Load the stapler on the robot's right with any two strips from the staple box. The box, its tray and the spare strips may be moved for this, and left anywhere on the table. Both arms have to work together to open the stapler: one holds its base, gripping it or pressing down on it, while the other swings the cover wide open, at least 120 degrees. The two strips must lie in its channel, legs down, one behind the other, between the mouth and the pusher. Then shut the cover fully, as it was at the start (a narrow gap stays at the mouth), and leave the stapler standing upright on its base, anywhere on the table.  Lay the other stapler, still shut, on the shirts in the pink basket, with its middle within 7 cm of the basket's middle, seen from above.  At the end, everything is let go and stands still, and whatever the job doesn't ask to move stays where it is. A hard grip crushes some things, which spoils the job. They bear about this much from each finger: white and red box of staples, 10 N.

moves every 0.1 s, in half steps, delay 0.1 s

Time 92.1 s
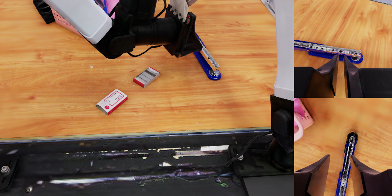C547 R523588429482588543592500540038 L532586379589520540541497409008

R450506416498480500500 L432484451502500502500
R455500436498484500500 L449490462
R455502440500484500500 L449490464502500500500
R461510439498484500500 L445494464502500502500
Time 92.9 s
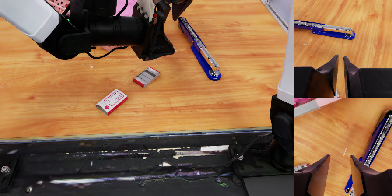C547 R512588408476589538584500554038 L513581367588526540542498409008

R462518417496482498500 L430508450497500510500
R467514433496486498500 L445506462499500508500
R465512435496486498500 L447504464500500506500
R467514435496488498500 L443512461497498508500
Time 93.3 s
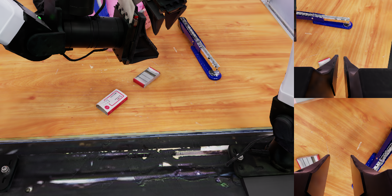C547 R507589397473589535579500562038 L504578360587529540542498409008

R464520419494486496500 L426522452495498512500
R471518432494488496500 L443516463497498510500
R469516435494490496500 L445512466497498510500
R471518438494492496500 L441518463495498512500
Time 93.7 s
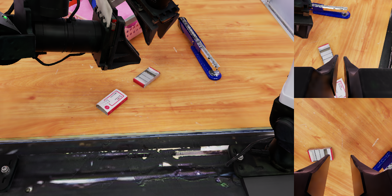C547 R501590386469590532571500570038 L493577353586532540542499409008

R470524423494492496500 L425528454493498515500
R475522434494494496500 L441524465495498512500
R482526448494496496500 L443526465493498513500
R489528467496500496500 L447532466491498515500
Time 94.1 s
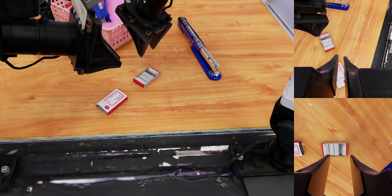C547 R497591375467590528566501575038 L484575347584535541544500410008

R490534469496500496500 L443536461491498515500
R491536467496500494500 L449530466493500513500
R490528473 L458532473493500513500
R492526479498502496500 L475536484491500513500
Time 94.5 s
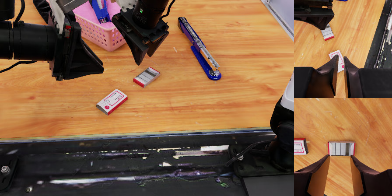C547 R495595371467591526564501577038 L475575342582539541545500411008

R493528481 L489534489493502510500
R495530482 L498532496493502508500
R495528482496502496500 L504526500
R495528484 L506520502
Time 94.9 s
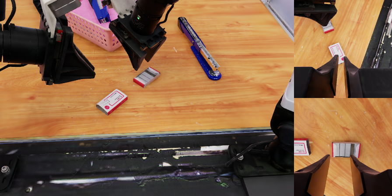C547 R494596369466590526563501577038 L473576340581542540545500411008

R497530484496502496500 L508518503
R497532482496502494500 L508514505
R499528484496502494500 L510502505
R501524488496502494500 L510488507504500494500
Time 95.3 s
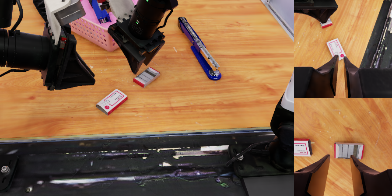C547 R493598368466590526562501578038 L473580340580547539544498410008

R503522492496504494500 L508484507507500492500
R505522492496504494500 L506488502504500496500
R505520490494504494500 L502494500
R507522490495504492500
